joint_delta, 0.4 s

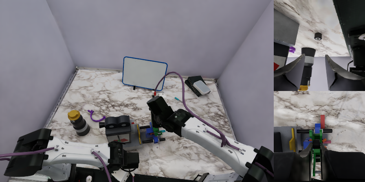R joints 46 84 65 -36 20 26, 272 -78 156, 62 15 -77, 25 -97 1, 15. L joints -79 85 50 -67 -15 37, 98 167 75, 22 27 -94, -88 47 -7, 44. Camera -77 5 810, 63 4 -78, 9 -100 3

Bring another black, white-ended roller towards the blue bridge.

R500500500500500500485 L497491459509520556499
